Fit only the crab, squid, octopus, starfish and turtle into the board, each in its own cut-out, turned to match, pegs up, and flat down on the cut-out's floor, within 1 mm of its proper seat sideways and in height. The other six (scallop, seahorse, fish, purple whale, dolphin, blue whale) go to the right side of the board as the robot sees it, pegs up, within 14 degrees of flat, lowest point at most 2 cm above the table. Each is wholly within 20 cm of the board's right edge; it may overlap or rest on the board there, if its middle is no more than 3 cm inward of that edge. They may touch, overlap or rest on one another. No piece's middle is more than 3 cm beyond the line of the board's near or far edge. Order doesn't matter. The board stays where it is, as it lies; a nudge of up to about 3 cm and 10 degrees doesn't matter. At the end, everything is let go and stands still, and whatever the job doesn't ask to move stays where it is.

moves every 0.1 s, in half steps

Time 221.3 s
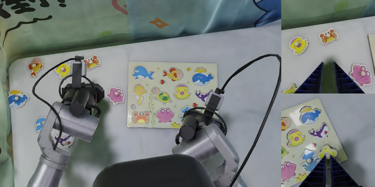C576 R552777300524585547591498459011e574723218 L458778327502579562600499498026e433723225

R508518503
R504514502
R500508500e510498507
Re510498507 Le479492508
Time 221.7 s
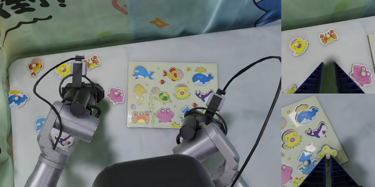C576 R553780300524585546590498457011e575722218 L458778327502579562600499498026e431723226

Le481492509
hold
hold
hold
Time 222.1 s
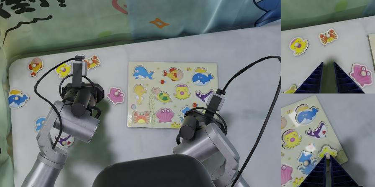C576 R553780300524585546590498457011e575722219 L458778327502579562600500498026e430722227

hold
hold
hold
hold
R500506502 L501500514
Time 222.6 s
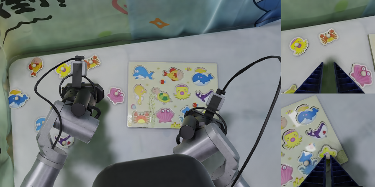C576 R553780300524585546590498457011e575722219 L458778328502579562600500498026e430722228

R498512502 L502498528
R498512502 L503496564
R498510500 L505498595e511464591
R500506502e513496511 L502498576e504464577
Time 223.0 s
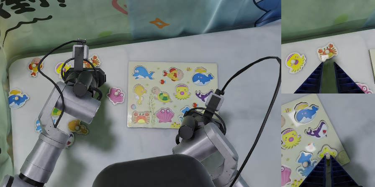C576 R552782300524585546590498457011e575722219 L459778341503578562600499498026e431718239

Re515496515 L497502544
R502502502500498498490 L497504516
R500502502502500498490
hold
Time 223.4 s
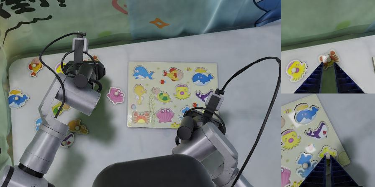C576 R553783301525585547590498457011e577722220 L458778345502578562600500498026e431715244

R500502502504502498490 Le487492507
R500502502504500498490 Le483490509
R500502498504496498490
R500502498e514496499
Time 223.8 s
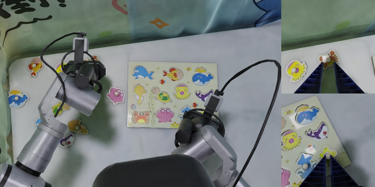C576 R553783301525583550590498457011e577722220 L459778345502579562600500497026e430714245

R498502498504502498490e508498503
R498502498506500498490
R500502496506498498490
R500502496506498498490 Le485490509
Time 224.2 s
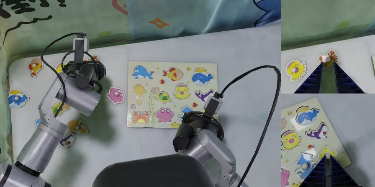C576 R553783301526580553590499457011e579721219 L459778345502579562600499498026e430714245

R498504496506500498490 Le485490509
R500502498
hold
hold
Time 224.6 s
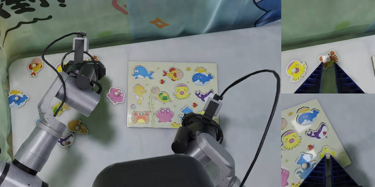C576 R553783301527579555590499457011e579721218 L459778345502579562600500498026e428713246

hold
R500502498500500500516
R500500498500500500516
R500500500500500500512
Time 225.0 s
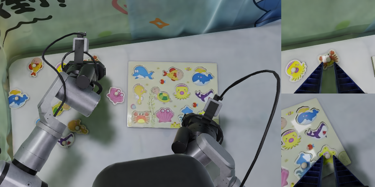C576 R553783300527579555590499457025e579721217 L459778345502579562600499498026e428713246

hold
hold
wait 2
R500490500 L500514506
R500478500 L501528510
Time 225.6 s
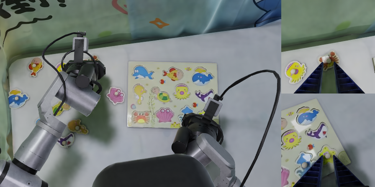C576 R553782300527579555590499457025e579721217 L459780346502578562600499498026e428713247

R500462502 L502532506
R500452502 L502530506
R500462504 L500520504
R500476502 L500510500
